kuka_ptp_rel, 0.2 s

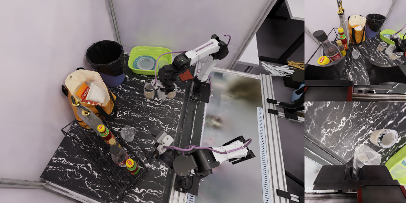R joints 42 79 68 -53 -1 -2, 218 -106 156, 31 30 -90, 70 -71 1, 6. L joints 33 32 54 -31 58 8, 213 281 344, 91 -41 -9, -41 -91 1, 69. Camera 142 451 972, 15 -49 -86, -96 -28 0

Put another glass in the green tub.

R: PTP_REL {A1 -3.26, A2 -0.84, A3 4.87, A4 -3.65, A5 -3.37, A6 -2.21}
R: GRIP(0.0)
L: GRIP(69.8)
